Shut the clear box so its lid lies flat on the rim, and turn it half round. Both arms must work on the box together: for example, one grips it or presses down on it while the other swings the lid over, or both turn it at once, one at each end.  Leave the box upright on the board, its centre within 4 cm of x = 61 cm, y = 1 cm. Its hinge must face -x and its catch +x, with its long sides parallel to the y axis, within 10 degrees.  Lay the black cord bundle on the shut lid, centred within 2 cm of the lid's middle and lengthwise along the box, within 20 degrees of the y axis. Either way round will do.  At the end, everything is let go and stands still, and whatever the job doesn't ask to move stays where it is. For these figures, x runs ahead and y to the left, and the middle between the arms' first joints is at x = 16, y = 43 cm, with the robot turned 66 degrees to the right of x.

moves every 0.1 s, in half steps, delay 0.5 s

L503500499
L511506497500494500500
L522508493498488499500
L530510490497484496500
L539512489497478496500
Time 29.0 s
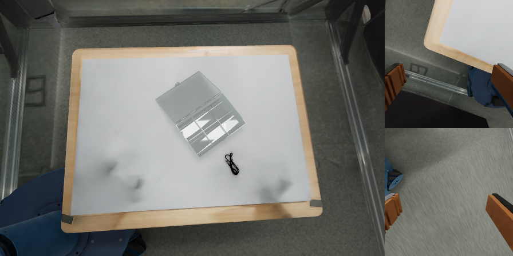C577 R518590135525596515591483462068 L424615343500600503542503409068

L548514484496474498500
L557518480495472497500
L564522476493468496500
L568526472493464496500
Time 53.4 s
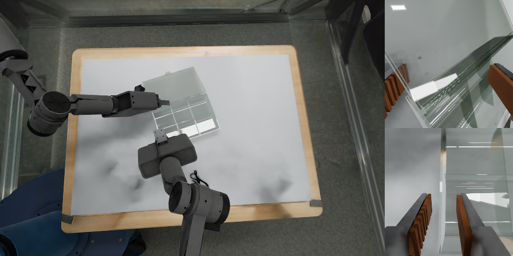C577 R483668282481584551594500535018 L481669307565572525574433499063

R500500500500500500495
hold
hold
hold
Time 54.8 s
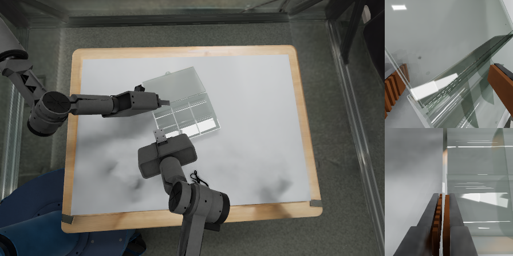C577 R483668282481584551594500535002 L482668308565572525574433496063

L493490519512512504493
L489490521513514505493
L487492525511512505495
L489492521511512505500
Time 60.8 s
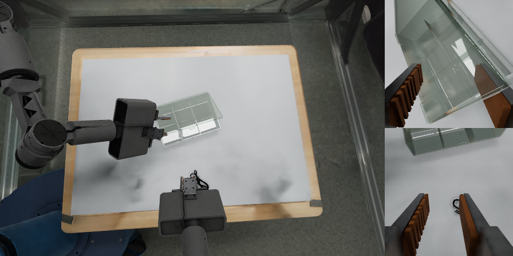C577 R503654252496581559600500507024 L488655287564573524478548415041

L489506495
L489506495
L489504495
L490504497
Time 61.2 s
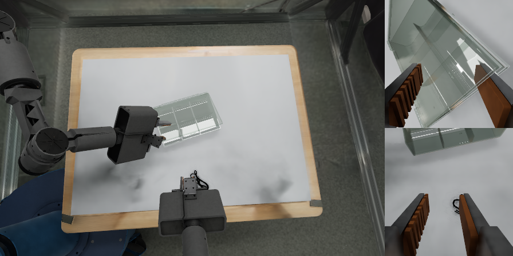C577 R503654252496581559600500507024 L487659285564573524468554422041

L492504498
L493502496
L493500496
L492500498
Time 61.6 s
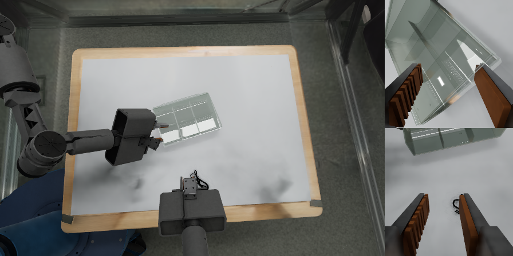C577 R503653252496581559600500507024 L485660284564573524468554422041

L494502499
L494502499
L494500499
L496500498
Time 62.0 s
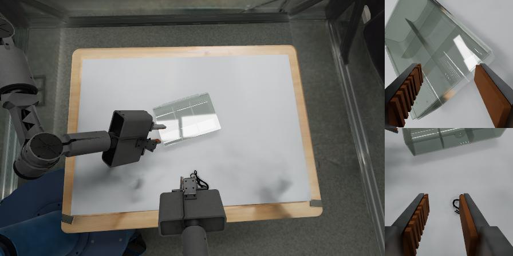C577 R503653252496581559600500507024 L484661283564573524468554422041

L496500498
L496500500
L496500500
L496500498
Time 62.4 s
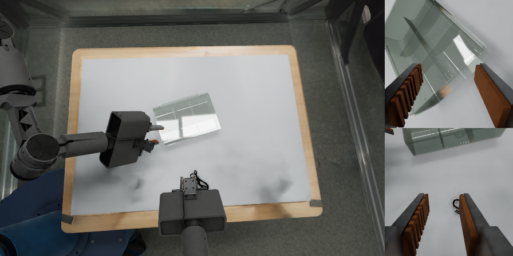C577 R503653252496581559600500507024 L482661282564573524468554422041

L495500497
L495500497
L496500500
L496500500
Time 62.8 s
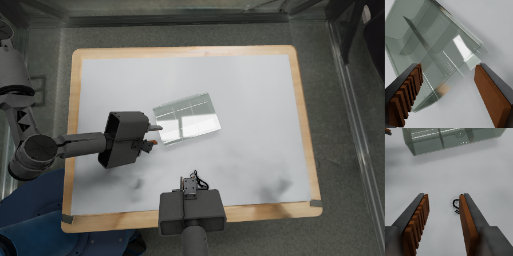C577 R503653252496581559600500507024 L481661282564573524468554422041

L496500498
hold
hold
hold
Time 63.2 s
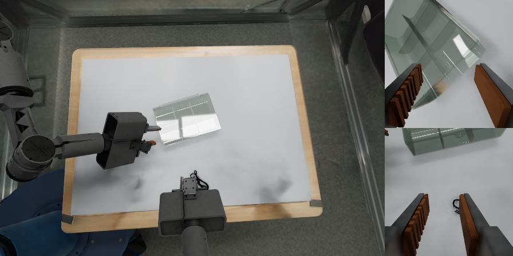C577 R503653252496581559600500507024 L480661282564573524468554422041

hold
hold
R500500500500502500495 L499490502495496497500
R500500500500502500495 L498480504490490497500
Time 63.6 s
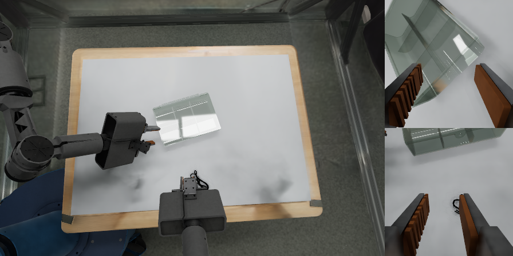C577 R503653252496581559600500507024 L480661282564573524468554422041

R500500500500500500493 L503476511488486496495
R500500500500500500493 L508476511487484495495
R500500500500500500494 L510478512486484497500
R500500500500500500495 L505486507492490498500
R500500500500500500495 L511496510496496500495
R500500500500500500495 L520500513493496501495
L524500515492494503493
